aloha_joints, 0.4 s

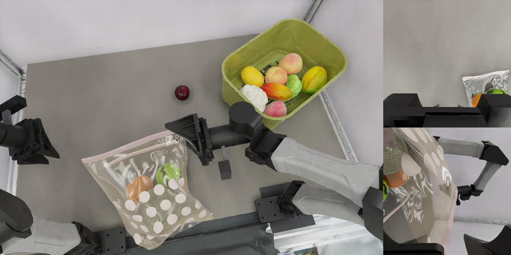R joints 39 70 33 24 -49 -98, 231 9 228, 2 99 -15, 3 15 99, 70. L joints 23 98 83 -79 18 13, 245 364 142, 5 -31 -95, 18 -93 31, 36. Camera -10 10 826, 37 -8 -92, -19 -98 1
[0.410, 1.714, 1.447, -1.381, 0.310, 0.224, 0.49, 0.675, 1.229, 0.582, 0.420, -0.858, -1.717, 0.95]

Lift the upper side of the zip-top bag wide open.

[0.410, 1.714, 1.447, -1.381, 0.310, 0.224, 0.49, 0.814, 0.898, 0.722, 0.003, -0.783, -1.679, 0.97]
